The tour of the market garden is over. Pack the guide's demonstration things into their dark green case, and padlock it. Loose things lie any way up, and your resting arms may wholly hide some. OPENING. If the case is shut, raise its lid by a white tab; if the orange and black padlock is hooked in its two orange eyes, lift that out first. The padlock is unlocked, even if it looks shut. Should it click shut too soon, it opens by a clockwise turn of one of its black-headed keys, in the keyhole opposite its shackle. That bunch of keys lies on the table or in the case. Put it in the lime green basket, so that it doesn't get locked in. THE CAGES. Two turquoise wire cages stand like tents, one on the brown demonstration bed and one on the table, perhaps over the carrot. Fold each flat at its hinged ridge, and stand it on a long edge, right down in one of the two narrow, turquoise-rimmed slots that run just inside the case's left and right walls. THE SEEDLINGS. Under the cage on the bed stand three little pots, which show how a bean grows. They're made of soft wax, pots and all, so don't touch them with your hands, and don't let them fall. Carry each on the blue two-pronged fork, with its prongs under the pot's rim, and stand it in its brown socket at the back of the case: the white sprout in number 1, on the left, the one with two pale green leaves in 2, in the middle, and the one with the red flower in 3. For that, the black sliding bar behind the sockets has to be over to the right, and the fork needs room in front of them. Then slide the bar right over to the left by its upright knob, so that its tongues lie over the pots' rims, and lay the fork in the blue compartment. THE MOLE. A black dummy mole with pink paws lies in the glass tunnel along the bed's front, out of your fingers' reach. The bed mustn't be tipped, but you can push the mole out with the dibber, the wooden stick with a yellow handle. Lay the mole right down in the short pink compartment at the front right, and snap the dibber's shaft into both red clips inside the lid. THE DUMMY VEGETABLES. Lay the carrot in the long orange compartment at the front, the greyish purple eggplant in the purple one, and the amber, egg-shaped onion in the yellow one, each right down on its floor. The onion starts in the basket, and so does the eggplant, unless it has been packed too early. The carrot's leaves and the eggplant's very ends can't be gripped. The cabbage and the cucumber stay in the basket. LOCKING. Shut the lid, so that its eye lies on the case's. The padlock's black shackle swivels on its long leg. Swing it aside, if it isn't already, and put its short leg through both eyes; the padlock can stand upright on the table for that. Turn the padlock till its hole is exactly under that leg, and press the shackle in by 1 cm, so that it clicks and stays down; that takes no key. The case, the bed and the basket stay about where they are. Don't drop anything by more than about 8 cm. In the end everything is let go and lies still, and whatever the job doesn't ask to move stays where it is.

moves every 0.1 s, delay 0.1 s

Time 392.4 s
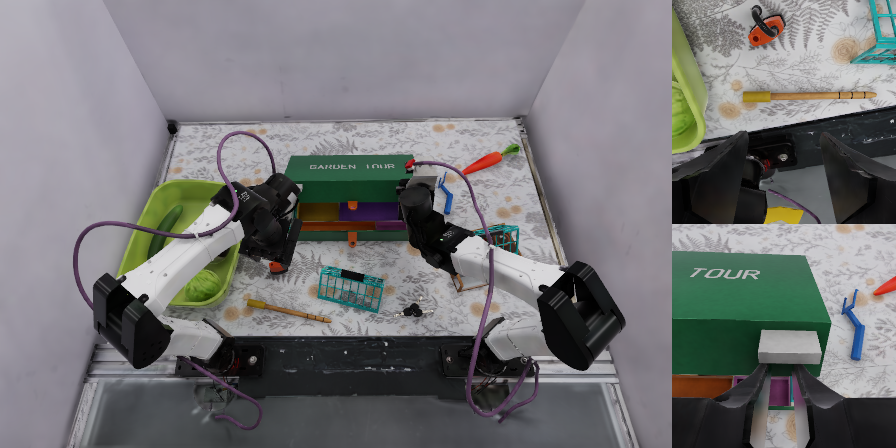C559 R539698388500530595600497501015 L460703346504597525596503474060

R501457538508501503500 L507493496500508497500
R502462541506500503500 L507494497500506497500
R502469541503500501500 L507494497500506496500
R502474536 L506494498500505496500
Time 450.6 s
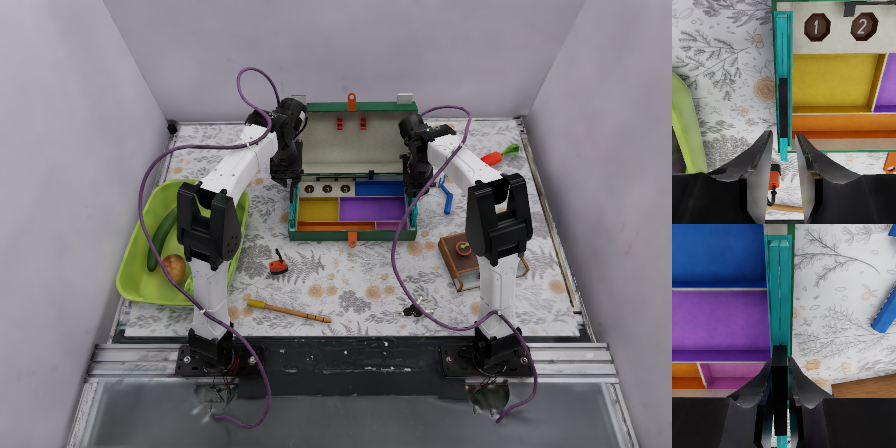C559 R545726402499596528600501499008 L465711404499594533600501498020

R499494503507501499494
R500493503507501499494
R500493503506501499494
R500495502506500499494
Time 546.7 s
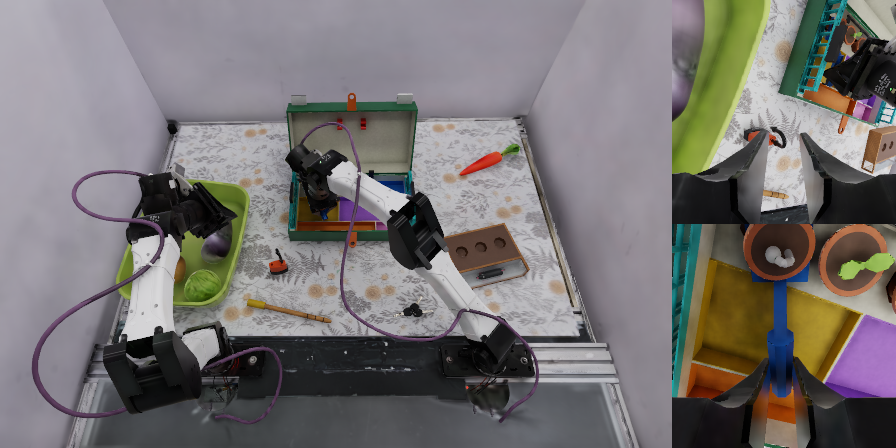C559 R484736399489592537594498534016 L433698372525568569575442531027

R494461478504501504490
R493461471503501503490
R492462475504502503490
R485462483506501506490
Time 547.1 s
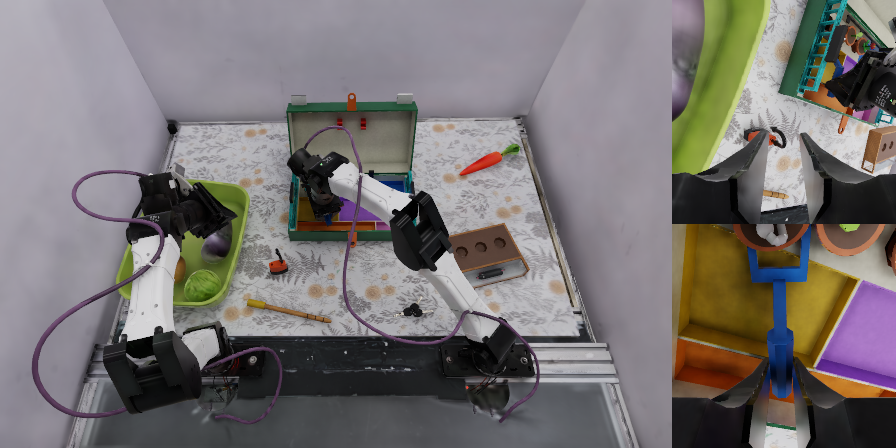C559 R488735393493594534595495532016 L433698372525568569575442531027

R486466488505502507490
R492470490504504507490
R494470492503504507490
R494470495503504507490
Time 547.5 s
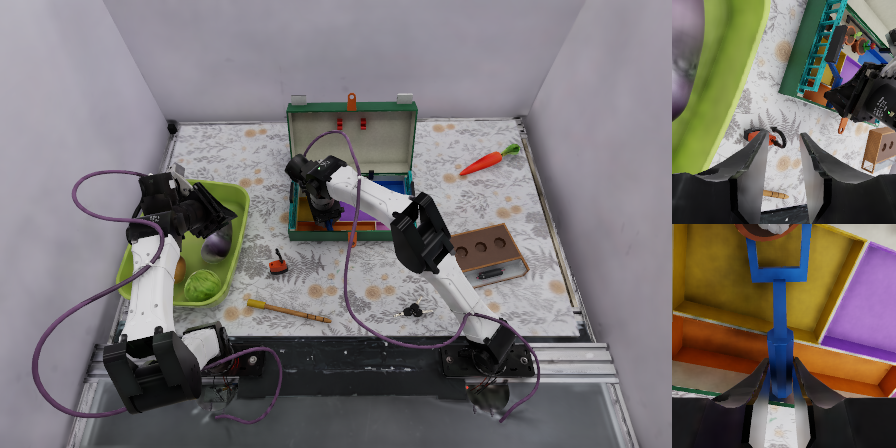C559 R488734389496595532596494528016 L433698372525568569575442531027

R494471495502503507490
R496472494501503507490
R497474492500503506490
R499475491499503506490
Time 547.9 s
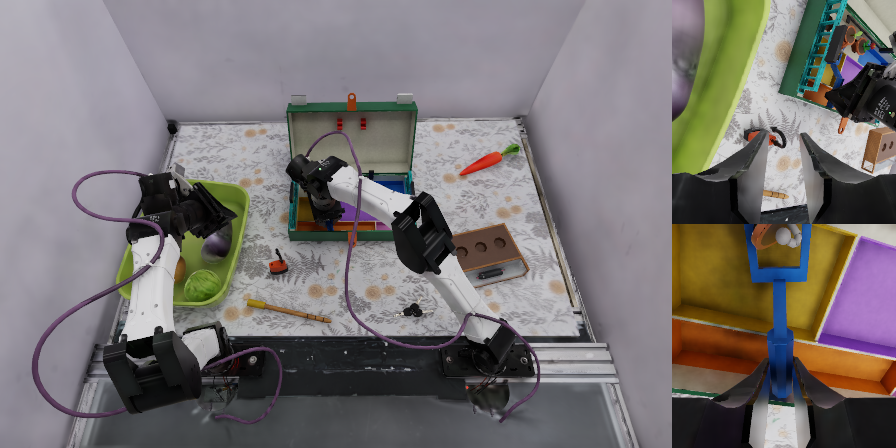C559 R489734389497594533597494524016 L433698372525568569575442531027

R498475491499502505490
R497475491499500505490
R494474491500499505490
R493474491500498506490
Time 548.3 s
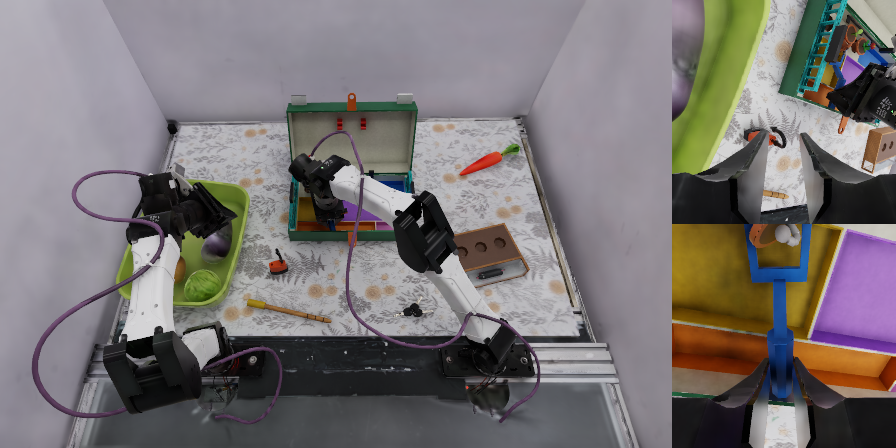C559 R491734389498595532598495520016 L433698372525568569575442531027

R492474491501498506490
R492474491501498506490
R493475492501498505490
R493480494501499505490
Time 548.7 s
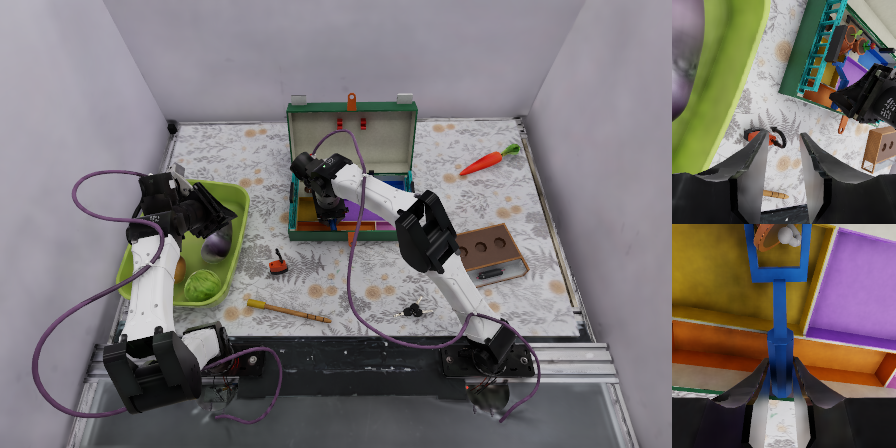C559 R491732388498595533598495520016 L433698372525568569575442531027

R492489496500499504490
R491499501
R492505505
R494505507503500501490
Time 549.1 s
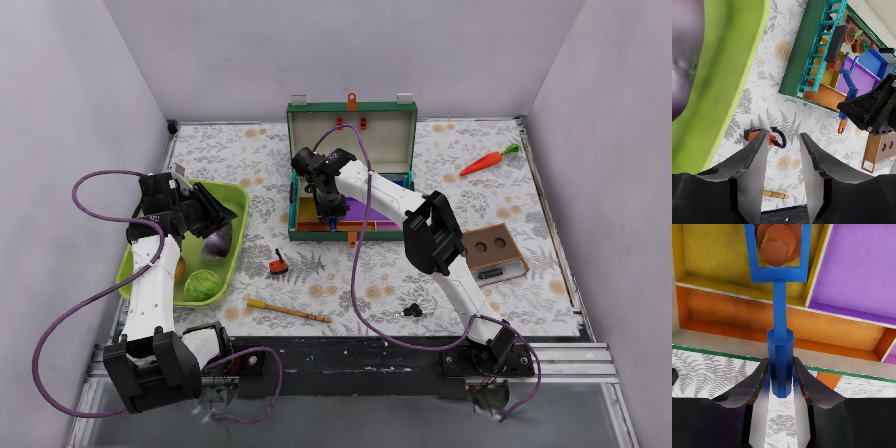C559 R491726385495595530598499521016 L433698372525568569575442531027

R495505508503500500490
R496505508
R497505506
R498505506
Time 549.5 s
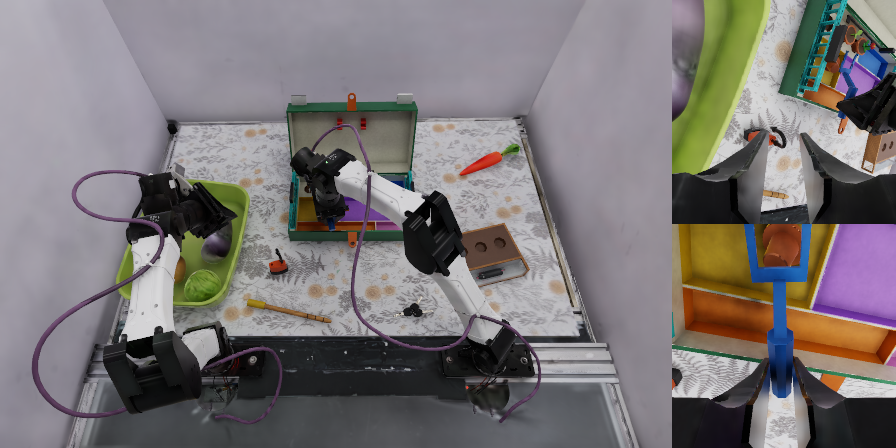C559 R490726385493595531598500521016 L433698372525568569575442531027

R499505505
R500505503
R501503502
hold
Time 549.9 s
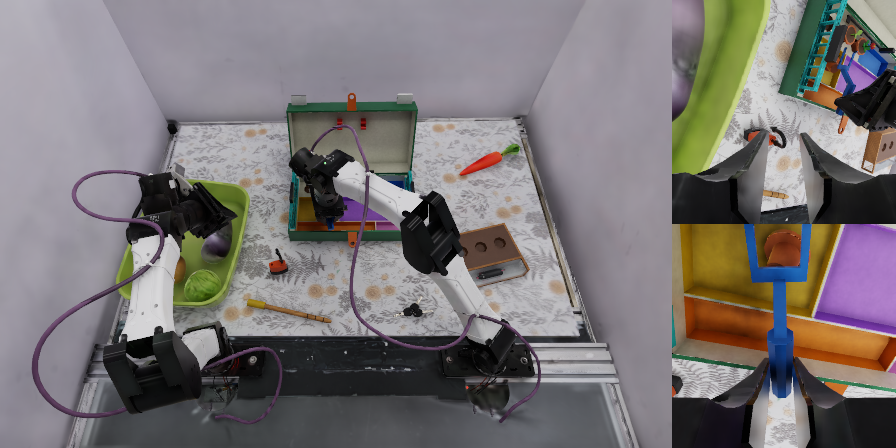C559 R490728386494595532598499521016 L433698372525568569575442531027

hold
hold
R501500498
R501500498
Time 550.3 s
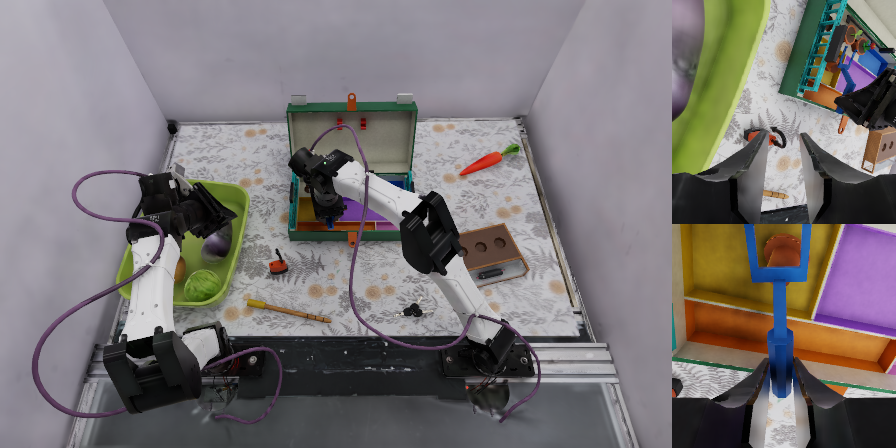C559 R489728387494594532598499521016 L433698372525568569575442531027

R501500498
hold
R502500499
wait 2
R504494497
R506487496
R507483495
R507480495
R504470480501506502490
R501459465501512503490
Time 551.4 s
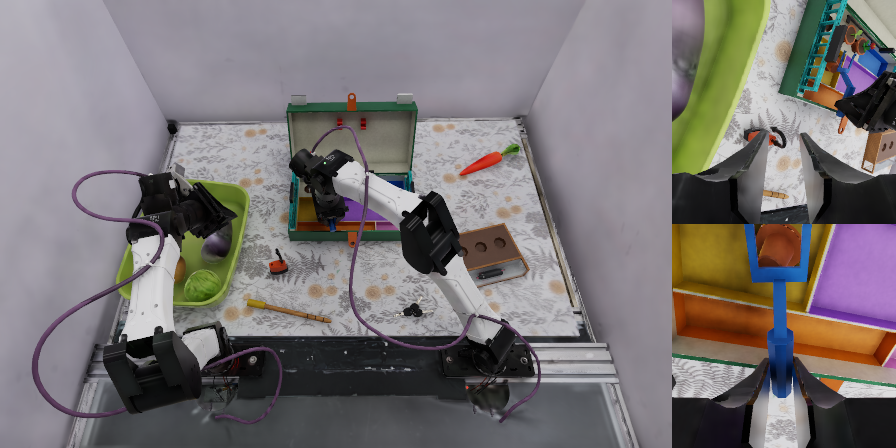C559 R491728385497595530598497521016 L433698372525568569575442531027

R499463453502517503490
R498472447502519503490
R501487448501521503490
R505496467500518502490
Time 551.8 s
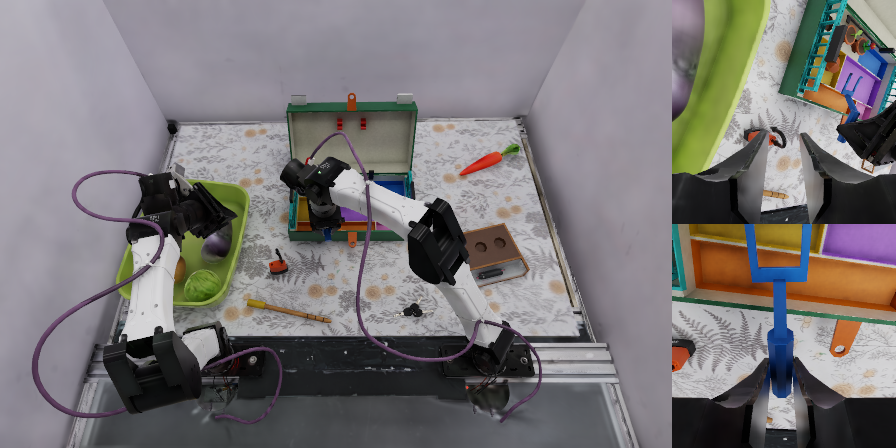C559 R489720372499595531599498511016 L433698372525568569575442531027

R505502471500519502490
R502503471501520502490
R502504462502521502490
R499498470503516503490
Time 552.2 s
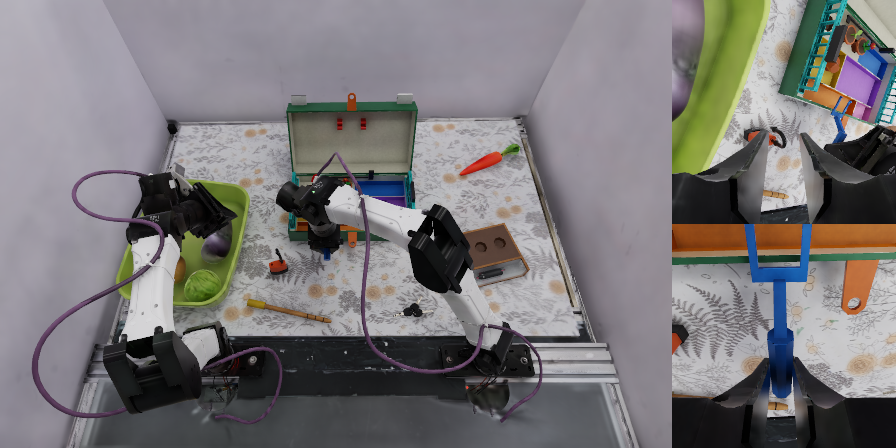C559 R489725361506596529600495496016 L433698372525568569575442531027

R498503472503515504490
R499508480503515505490
R502509485503514504490
R502503492503511504490
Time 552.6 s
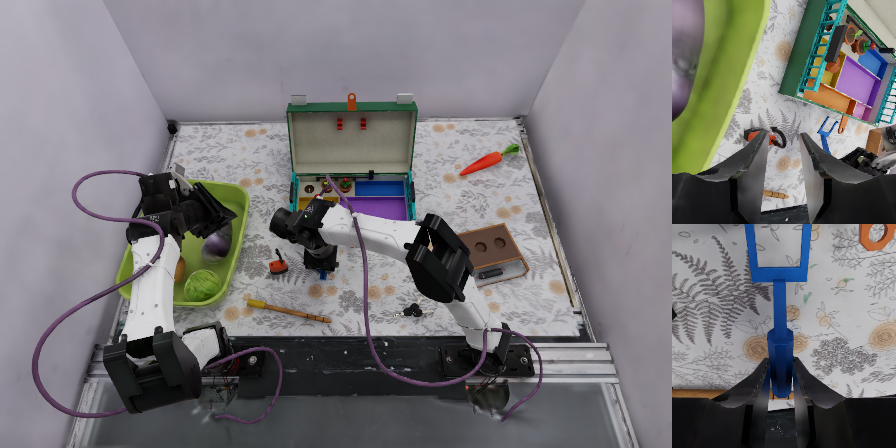C559 R488729351509596528599495485016 L433698372525568569575442531027

R499496497503507504490
R499497498503506504490
R501501496503506503490
R503508495502505502490
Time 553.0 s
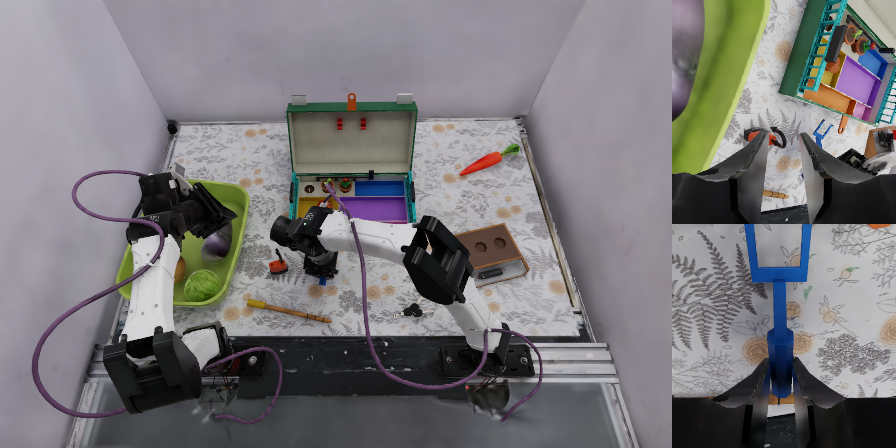C559 R487732349509595529598497479016 L433698372525568569575442531027

R502509496502504502490
R501509499502503502490
R501506501502503502490
R502504501502503502490
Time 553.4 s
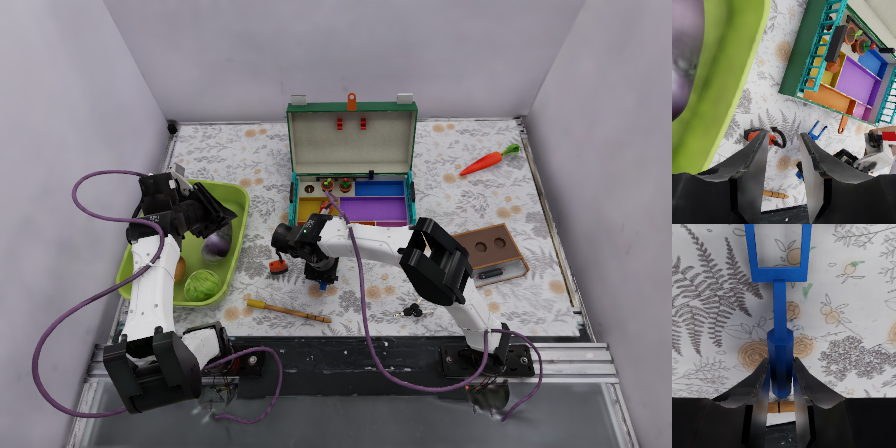C559 R487736348510595529597497477016 L433698372525568569575442531027

R503502501502502501490
R504502500
R504500500
R505502500
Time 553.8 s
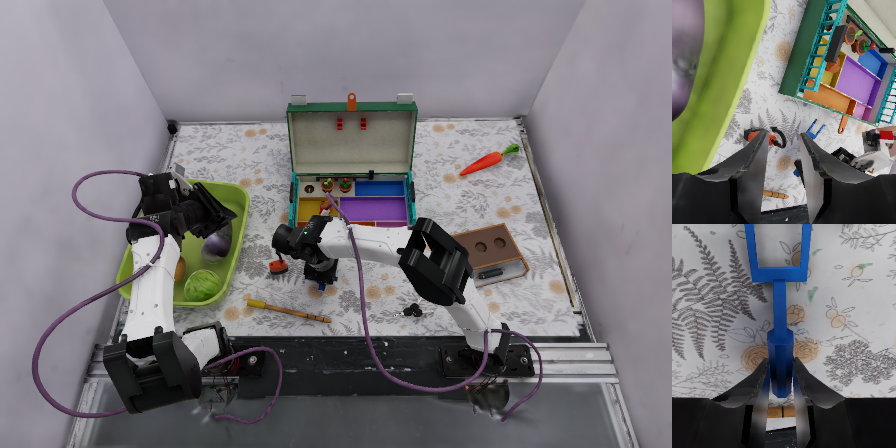C559 R487737348508595529597499477016 L433698372525568569575442531027

R505503499
R506506499
R505507500
R505509500
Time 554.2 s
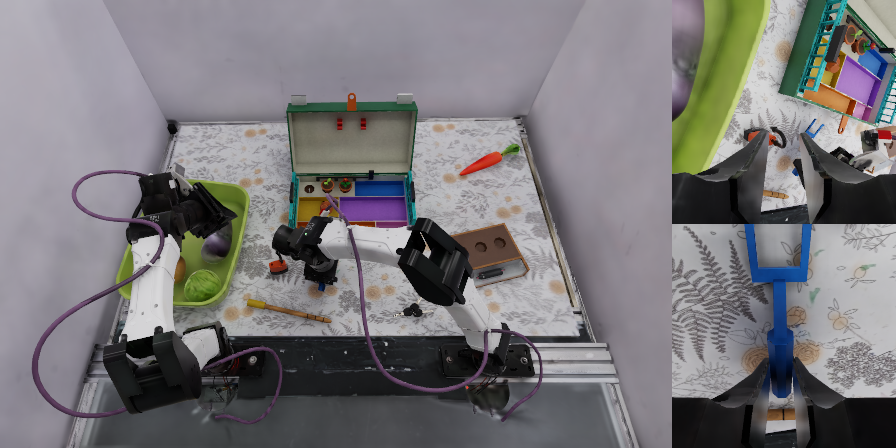C559 R487738348508595530597499477016 L433698372525568569575442531027

R505507500
R505506500
R506505499
R506505499
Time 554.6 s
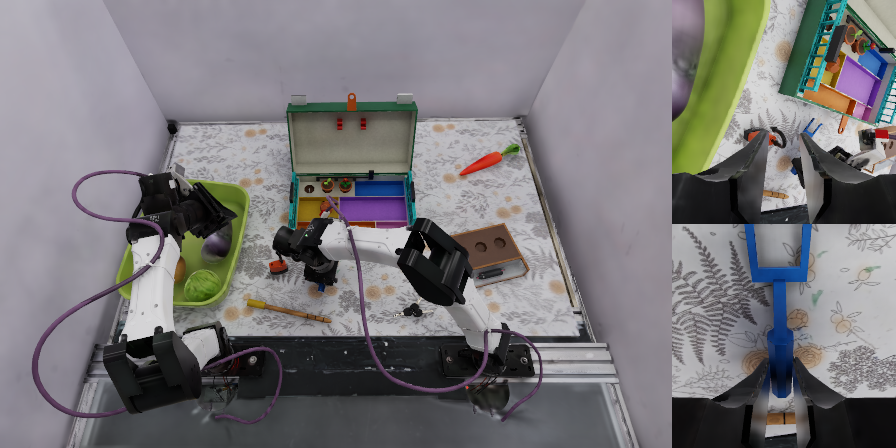C559 R486739348507595530597500477016 L433698372525568569575442531027

R507505499
R507504499
R506503499
R503500500
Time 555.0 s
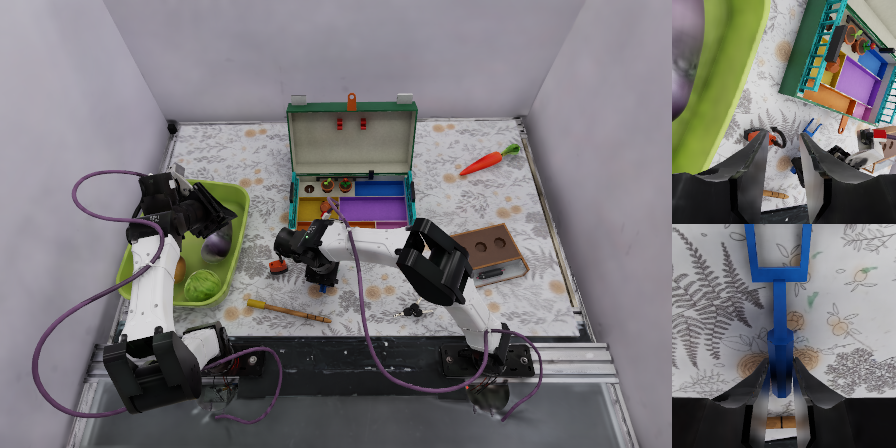C559 R488740348508595530597499476016 L433698372525568569575442531027

hold
hold
hold
hold
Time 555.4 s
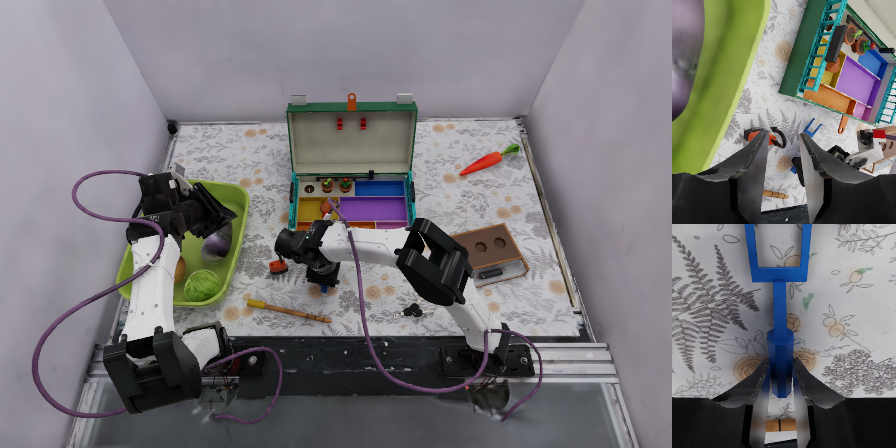C559 R488740348509595530597498475016 L433698372525568569575442531027

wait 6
R499498500500500501514
R499499500500500501512
R500499500500500501511
R500498500
R499498500
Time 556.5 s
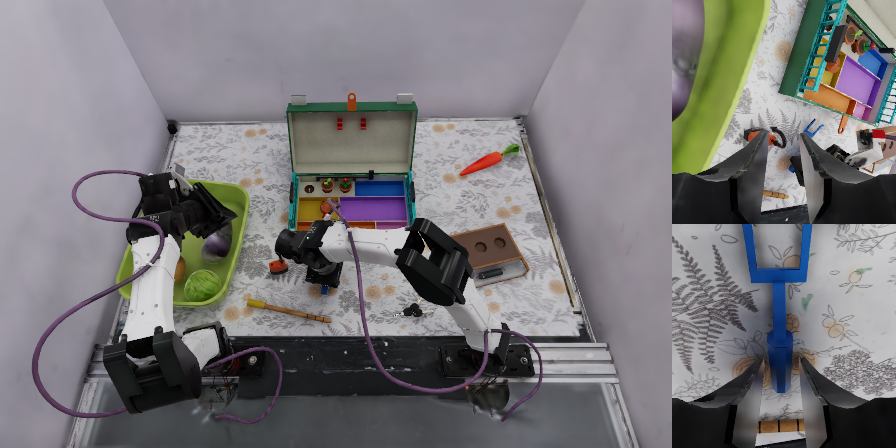C559 R488741348509595530597498475027 L433698372525568569575442531027

R499498500
hold
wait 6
R500488498 L507507489503502503508
R500475497 L514514477506504507508
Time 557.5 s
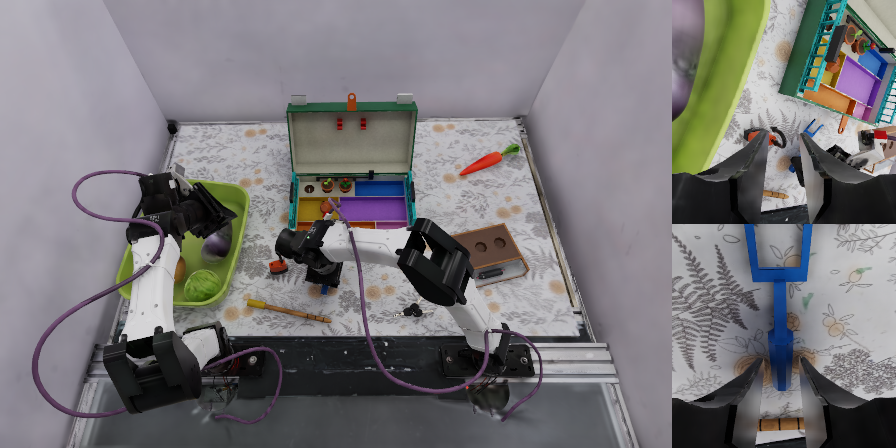C559 R488740348509595531597499475027 L433698372525568569575442531027

R499473497 L513515476507504508506
R497471497 L515515474509505510508
R497475497 L513515478510504511507
R499479496 L514522475509505512506
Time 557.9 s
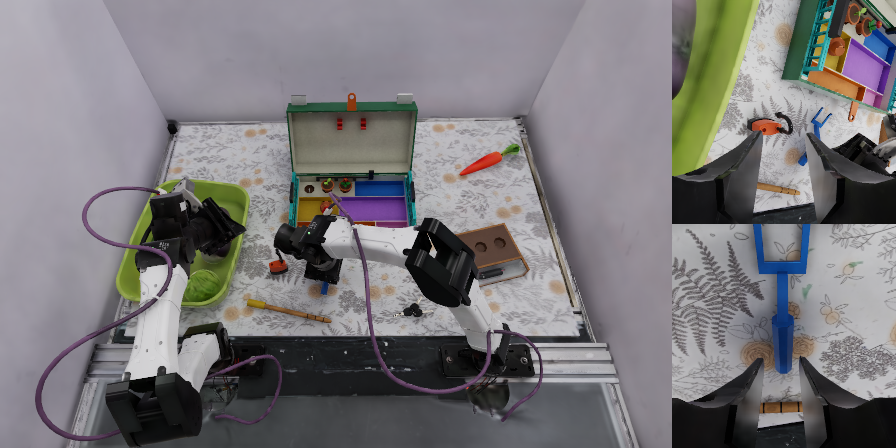C559 R488734348507595531597501475027 L438702363524565572579444524039

R501481498500499499500 L515523471510505513500
R502480500501498500500 L514521472511504513500
R502479501502497501500 L513521473511502513500
R506480507506493503500 L514523476510501513500
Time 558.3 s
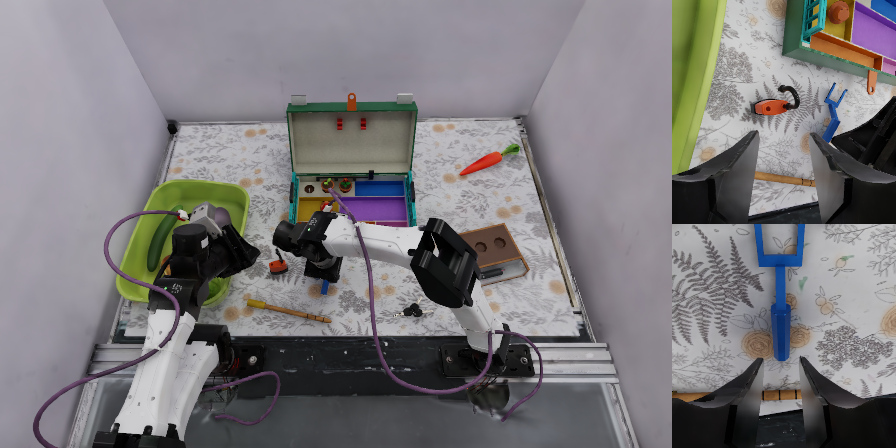C559 R488730347507595531597501476027 L446707352527558577587451507042

R510483513509489504500 L513526478509498513500
R513489516511487503500 L509528481507495512500
R513492521512486504500 L509528488508492513500
R510494526514485505500 L508525497511489513500
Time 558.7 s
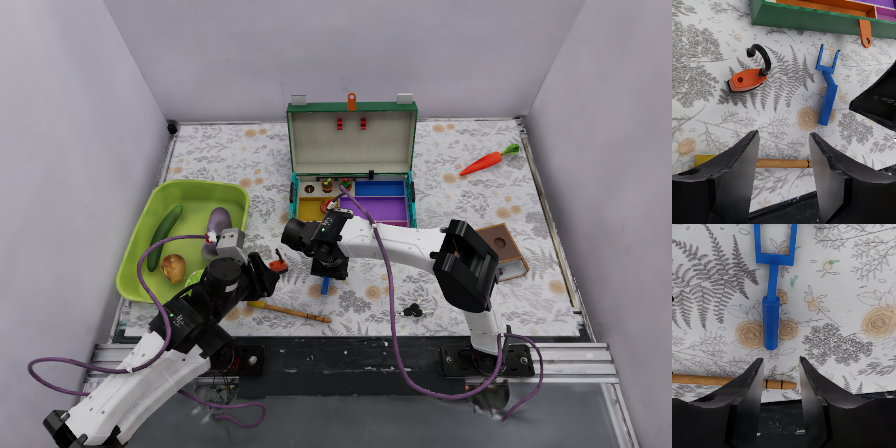C559 R492725347501593537599505485027 L457714342534553578591461487042

R510495528513486505500 L508523503512488512500
R509493530514486506500 L514520509514489511500
R505490530515486507500 L521514514517490507500
R506491529515486506500 L528510515518492505500
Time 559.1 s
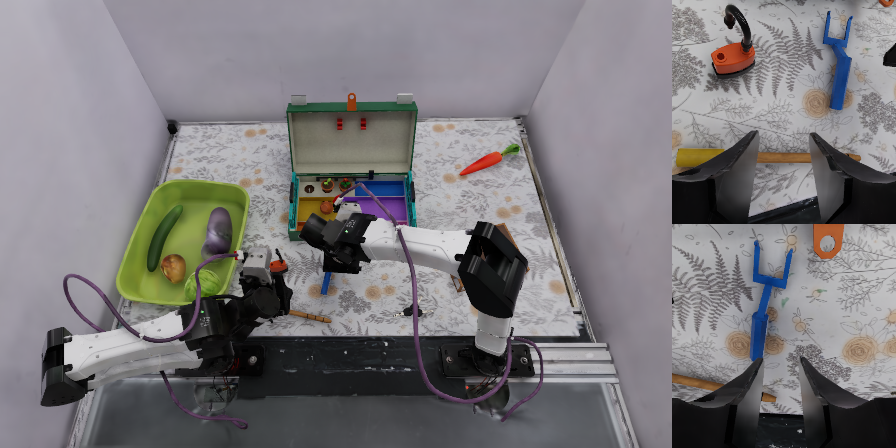C559 R497723351491589545599511498027 L464724338527553580596477483042

R506491529515486506500 L535510513518496504500
R505490530515485507500 L538507512518498502500
R505491529515485507500 L539505511518499501500
R505489529515484508500 L541505510518501502500
